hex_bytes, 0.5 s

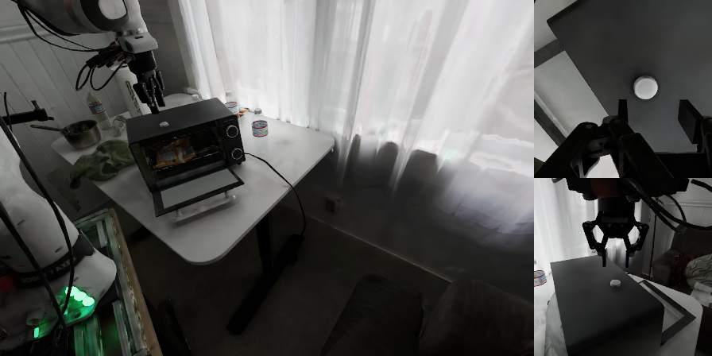R -368 294 753, 0 100 0, 4 0 100, 51. Camera 565, -4 63 78, 100 7 0

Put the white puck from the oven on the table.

80280D961800800800689
